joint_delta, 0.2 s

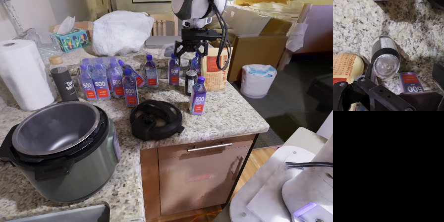R joints 4 20 -18 -112 9 134 18, 613 -134 180, 5 0 -100, 60 80 3, 88. Camera 68 444 522, 61 -50 -62, -63 -78 0

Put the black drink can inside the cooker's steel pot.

R494525490536501463538501
